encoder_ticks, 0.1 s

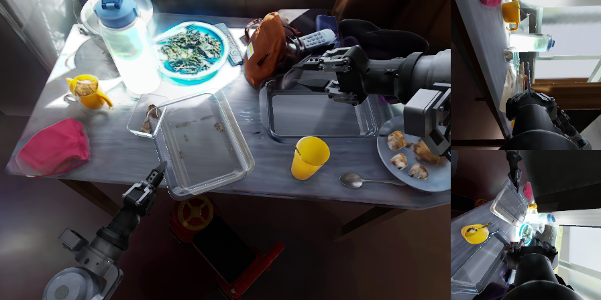R joints 53 31 -89 87 7 31 -26, 627 -169 292, 47 69 -54, 30 45 84, 33. L joints 74 -57 -6 -111 -113 -9 5, 505 95 110, 92 -39 0, 0 0 100, 7. Camera 259 -68 697, 45 5 -89, 9 -100 -1
2646,2405,1032,3037,2128,2404,1755,33,2893,1399,1979,788,761,1951,2109,7

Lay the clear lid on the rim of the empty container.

2646,2405,1032,3037,2128,2404,1755,34,2889,1397,1982,801,762,1959,2118,0
